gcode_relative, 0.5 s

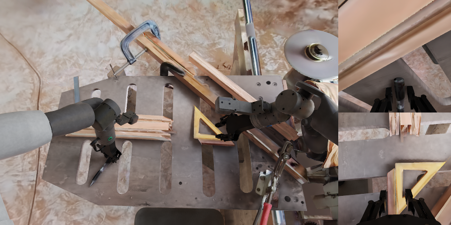R 419 -130 111, 3 61 -80, 100 -5 1, 31. L 352 244 14, -22 14 -97, -55 -84 0, 25. Camera 140 -3 863, 42 4 -91, 2 -100 -4

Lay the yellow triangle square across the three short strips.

T1 G91 G1 X0.0 Y0.0 Z0.0 A0.0 B0.0 C0.0 S31.6
T2 G91 G1 X0.7 Y-0.9 Z38.2 A-1.3 B-2.1 C0.0 S26.1
